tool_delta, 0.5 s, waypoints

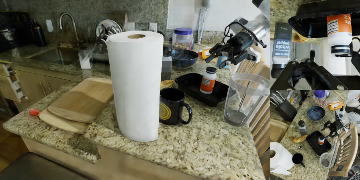R 318 254 606, -79 52 -32, 36 -2 -93, 70. Camera 373, -1 53 85, 100 2 0

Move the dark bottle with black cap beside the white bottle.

R395420535524569524501
